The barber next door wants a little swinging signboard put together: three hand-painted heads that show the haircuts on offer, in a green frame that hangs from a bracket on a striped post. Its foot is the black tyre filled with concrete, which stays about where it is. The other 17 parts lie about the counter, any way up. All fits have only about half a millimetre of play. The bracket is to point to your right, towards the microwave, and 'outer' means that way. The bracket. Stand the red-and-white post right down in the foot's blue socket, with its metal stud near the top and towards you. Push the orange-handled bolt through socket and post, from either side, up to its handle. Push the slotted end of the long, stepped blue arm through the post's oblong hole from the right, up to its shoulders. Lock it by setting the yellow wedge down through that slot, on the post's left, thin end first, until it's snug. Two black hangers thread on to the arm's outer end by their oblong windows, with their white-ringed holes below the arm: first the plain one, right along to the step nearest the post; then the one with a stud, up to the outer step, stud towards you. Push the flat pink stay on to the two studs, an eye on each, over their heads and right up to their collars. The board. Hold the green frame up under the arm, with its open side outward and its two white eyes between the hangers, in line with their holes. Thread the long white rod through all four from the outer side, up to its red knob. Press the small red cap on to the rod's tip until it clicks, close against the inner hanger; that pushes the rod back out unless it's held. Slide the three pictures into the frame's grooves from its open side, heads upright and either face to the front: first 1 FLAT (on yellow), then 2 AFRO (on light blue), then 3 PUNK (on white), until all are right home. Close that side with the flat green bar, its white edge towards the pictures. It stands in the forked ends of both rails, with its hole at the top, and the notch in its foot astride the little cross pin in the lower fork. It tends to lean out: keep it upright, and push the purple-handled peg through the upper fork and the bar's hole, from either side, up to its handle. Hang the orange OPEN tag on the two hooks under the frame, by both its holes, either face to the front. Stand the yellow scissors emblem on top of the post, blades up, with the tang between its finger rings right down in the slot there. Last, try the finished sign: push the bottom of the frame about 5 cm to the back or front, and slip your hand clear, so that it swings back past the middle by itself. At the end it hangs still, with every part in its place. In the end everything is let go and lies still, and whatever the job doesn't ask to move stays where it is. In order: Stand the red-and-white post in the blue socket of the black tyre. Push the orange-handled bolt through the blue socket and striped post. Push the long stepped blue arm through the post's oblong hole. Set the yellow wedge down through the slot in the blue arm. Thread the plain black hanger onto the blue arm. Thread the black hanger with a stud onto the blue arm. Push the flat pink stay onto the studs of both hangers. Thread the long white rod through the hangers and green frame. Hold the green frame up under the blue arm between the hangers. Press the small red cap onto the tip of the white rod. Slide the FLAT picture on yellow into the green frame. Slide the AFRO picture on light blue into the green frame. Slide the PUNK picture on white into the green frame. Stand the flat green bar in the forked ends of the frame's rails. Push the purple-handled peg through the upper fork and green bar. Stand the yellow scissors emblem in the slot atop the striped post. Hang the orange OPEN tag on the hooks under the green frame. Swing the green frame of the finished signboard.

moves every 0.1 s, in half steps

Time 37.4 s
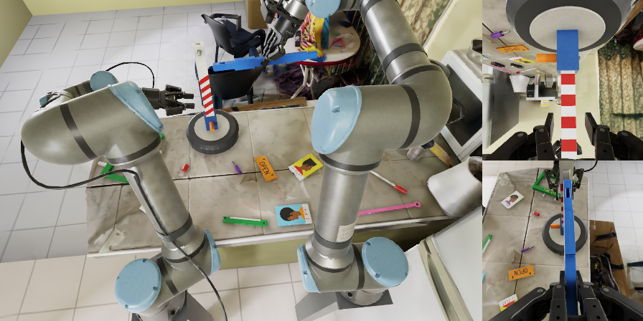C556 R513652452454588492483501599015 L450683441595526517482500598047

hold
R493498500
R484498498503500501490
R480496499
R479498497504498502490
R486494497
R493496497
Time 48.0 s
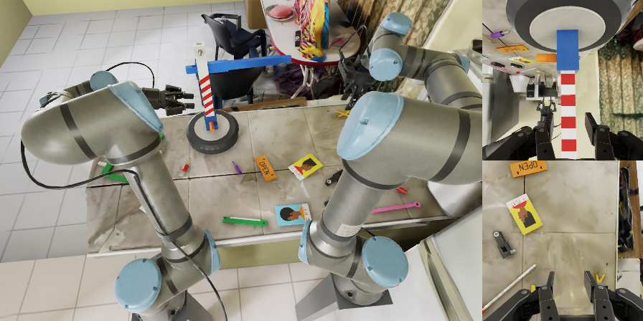C556 R591688435485599505488493599044 L450683441595526517482500598047

R595604474497502488500
R592602466497502488500
R592600454497502488500
R589598447497504488500
R579586439495502489500
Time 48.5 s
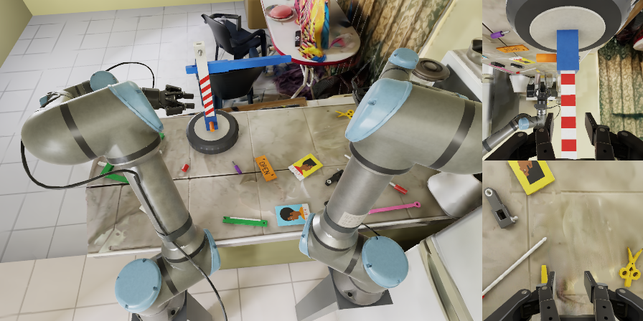C556 R610709428494600503489496599044 L450683441595526517482500598047

R570572435493502490500
R553550442495502492500
R541538449496502493500
R520518473
R510504489
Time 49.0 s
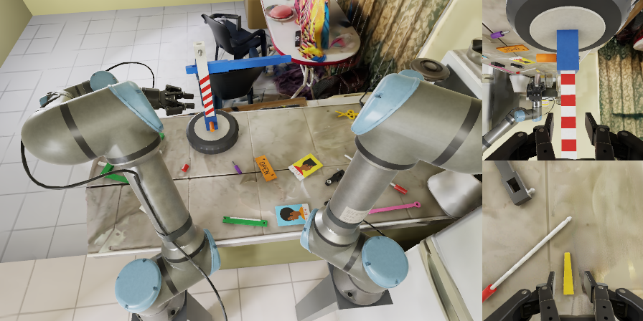C556 R621721415499600499490501600044 L450683441595526517482500598047

R503496501
R503496501
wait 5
R504522499500498500500
R507544500500496500500
R506562498
